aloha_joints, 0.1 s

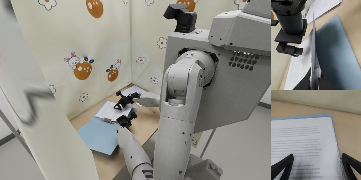R joints 5 -3 24 97 -10 -36 -12, 563 9 39, 78 23 -58, 25 -97 -5, 88. L joints -16 41 -28 -108 -31 -11 10, 410 94 50, 61 -72 -33, -63 -18 -76, 6. Camera -117 661 830, 49 -66 -56, -80 -60 0
[-0.284, 0.713, -0.491, -1.884, -0.549, -0.199, 0.179, 0.06, 0.081, -0.046, 0.412, 1.689, -0.177, -0.630, -0.208, 0.98]

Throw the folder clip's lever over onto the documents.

[-0.287, 0.715, -0.482, -1.882, -0.543, -0.199, 0.176, 0.00, 0.081, -0.046, 0.412, 1.689, -0.177, -0.630, -0.208, 1.00]
